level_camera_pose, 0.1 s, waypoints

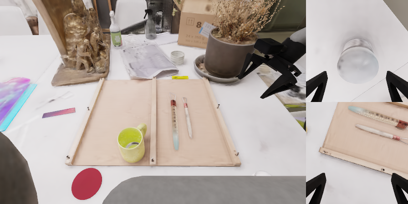R 290 289 346, -51 84 -15, -29 0 96, 89. L -531 430 140, -1 100 0, -71 0 -70, 82. Base. Camera 503, -1 72 69, 100 1 0
R573572336449584485471500596089 L367608285499600500429500430082 B500500500

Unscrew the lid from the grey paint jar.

R573572336449585484471500596089 L367610285499600500429499430083
